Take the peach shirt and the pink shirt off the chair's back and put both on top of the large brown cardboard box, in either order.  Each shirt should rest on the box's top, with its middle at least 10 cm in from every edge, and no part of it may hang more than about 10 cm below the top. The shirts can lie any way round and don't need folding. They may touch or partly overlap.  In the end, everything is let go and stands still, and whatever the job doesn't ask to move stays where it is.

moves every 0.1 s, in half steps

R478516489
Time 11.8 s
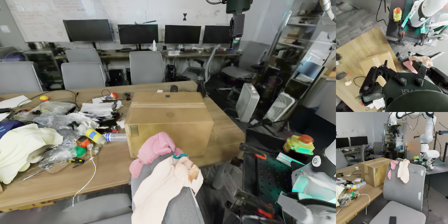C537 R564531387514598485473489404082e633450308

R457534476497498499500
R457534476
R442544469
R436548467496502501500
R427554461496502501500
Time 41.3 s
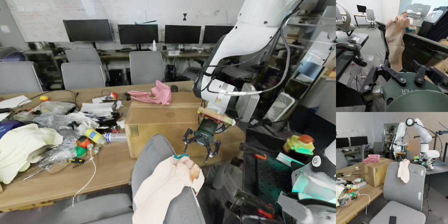C537 R529619330452540422413489548080e582479349

R508514502491506494500
R506510505494504495500
R505508507495504496500
R505508507495504496500
R506508505495504496500
R506508505497504495500
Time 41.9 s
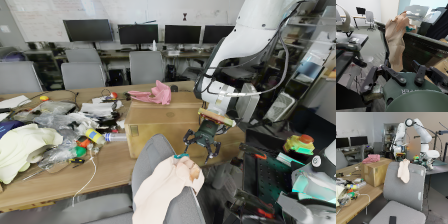C537 R529620330451539422414490550080e581480350

R505506504497502495500
R501504502
hold
hold
hold
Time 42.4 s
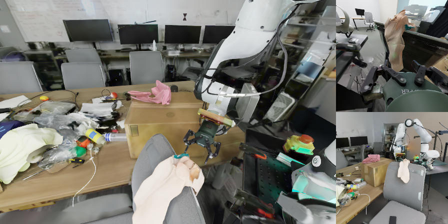C537 R529621331450538422414492551080e582481351

hold
R504498499
R504498499
R504498499
R504498499
R504498499
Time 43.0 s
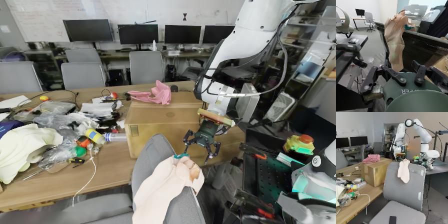C537 R529621331451538422414493551080e582481351

R504498499
hold
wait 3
R491504480
R479510456
R471516437
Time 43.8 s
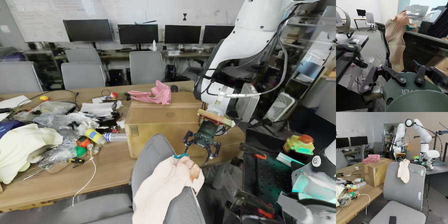C537 R529620329452538421413493550080e581481351

R465524429
R472528439502504499500
R476530448503506501500
R480532460503506501500
R483530468504506502500
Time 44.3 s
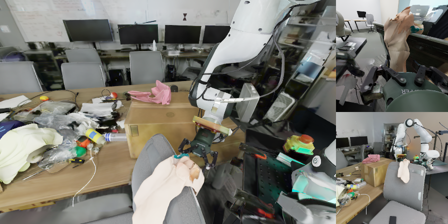C537 R524622319452537420413494550080e578482348

R488528476506504501500
R488528479507504503500
R489526481507504503500
R488526479505504504500
R488526476505502504500
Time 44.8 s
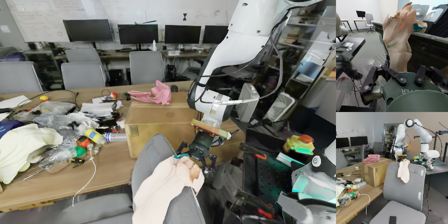C537 R522623316452537421414495550080e576483347

R488528476505502504500
R489526481507502503500
R491524487507504503460
R492522491507504503460
R495520493505504504460
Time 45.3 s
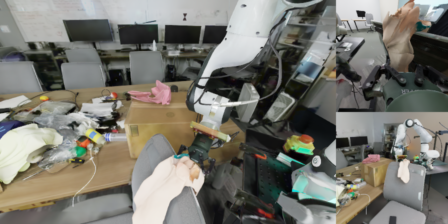C537 R521624314452537421414495550063e575484347

R495520493505504504460
R495520493504504502460
R498518494504502502460
R499516496503502501460
R501512497502500499460
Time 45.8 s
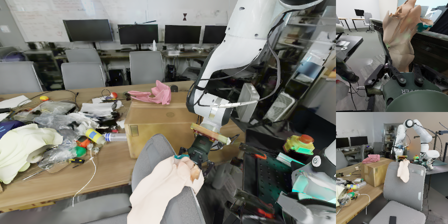C537 R520626313450537422414492551053e575485347

R503510501
R504510502
R504508502
R504508502
R504508502
R504508502
R504508502
R504508502
R504508502
R504508502
R504508502
R504508502
R504508502
R504508502
R504508502
R504508502
R504508502
R511486509
R519464516
R526436523
R533408530
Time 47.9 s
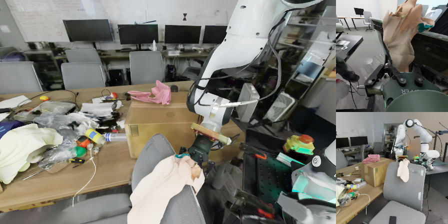C537 R521625314450539423414492551053e576483346

R536374534
R533346530
R525362519
R525346512494500502490
R528336509492500503490
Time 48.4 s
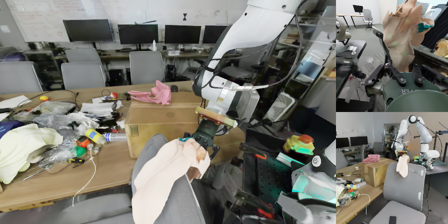C537 R524610321450542424415492551053e586470340

R525362505492498503490
R527348508491498504490
R530338508490498502490
R531326510490498502490
R531356506491500501490
